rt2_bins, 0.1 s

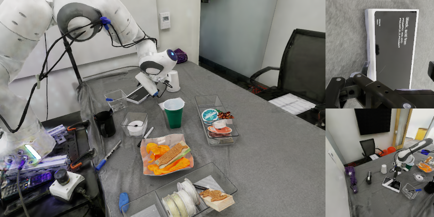R 554 238 43, -32 58 -75, -35 66 66, 84. Camera 264 -728 588, 32 76 -56, 90 -44 -8

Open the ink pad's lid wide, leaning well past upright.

0 128 128 127 128 128 128 0
